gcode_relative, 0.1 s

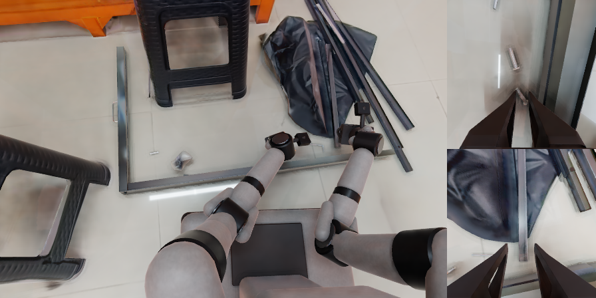R 463 -351 78, 49 -5 -87, -10 -99 0, 40. L 393 -117 15, -13 -29 -95, -97 -17 19, 20. Camera 148 147 929, 30 -6 -95, -5 -100 5

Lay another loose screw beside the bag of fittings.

T1 G91 G1 X0.0 Y0.0 Z0.0 A0.0 B0.0 C0.0 S39.8
T2 G91 G1 X-0.1 Y-0.1 Z-0.7 A0.0 B0.0 C0.0 S20.4
